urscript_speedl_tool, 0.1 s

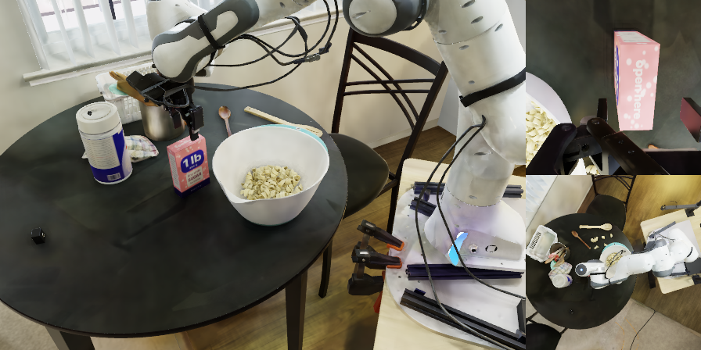R -199 649 947, 1 100 2, -69 0 73, 68. Camera 839, 0 64 77, 100 0 0

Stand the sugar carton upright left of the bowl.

speedl(in_tool([0.003, 0.000, 0.095, 0.00, 0.00, 0.00]), a=5)
rq_move(67)
